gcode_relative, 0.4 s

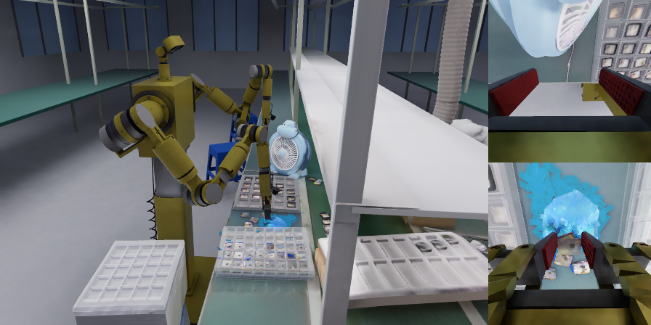R 450 -157 51, 9 9 -99, 0 -100 -9, 36. L 406 426 218, -2 0 -100, -1 -100 0, 83. Camera 492 -1495 761, -10 93 -34, 99 11 0

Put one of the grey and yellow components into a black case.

T1 G91 G1 X131.6 Y-12.8 Z-9.4 A3.4 B-9.3 C1.6 S31.7
